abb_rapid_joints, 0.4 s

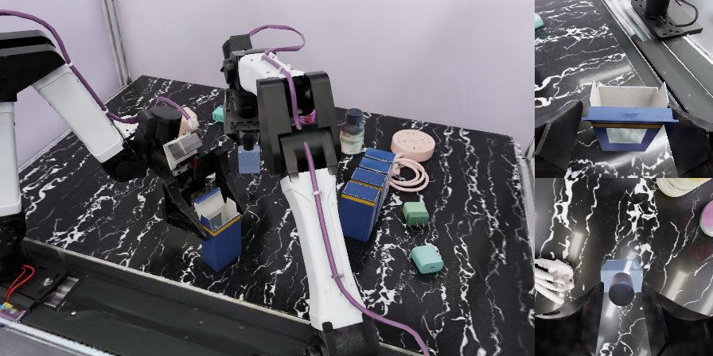R joints 39 137 123 -43 8 11, 451 47 91, 52 25 -82, 44 -90 1, 41. L joints -35 105 35 51 73 17, 192 -20 98, -32 -94 -9, -95 32 2, 86. Camera -305 -324 651, 72 31 -63, 40 -92 0
T_ROB_R: MoveAbsJ [39.2,136.6,123.5,-43.0,7.9,10.9], vmax, fine, tool0;
T_ROB_R: g_MoveTo 41.0;
T_ROB_L: MoveAbsJ [-35.3,104.8,35.0,51.1,73.1,16.6], vmax, fine, tool0;
T_ROB_L: g_MoveTo 85.7;

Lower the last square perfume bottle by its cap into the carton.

T_ROB_R: MoveAbsJ [39.3,136.6,123.5,-43.0,8.0,10.9], vmax, fine, tool0;
T_ROB_R: g_MoveTo 22.9;
T_ROB_L: MoveAbsJ [-35.4,105.4,34.8,52.0,73.2,15.7], vmax, fine, tool0;
T_ROB_L: g_MoveTo 86.4;
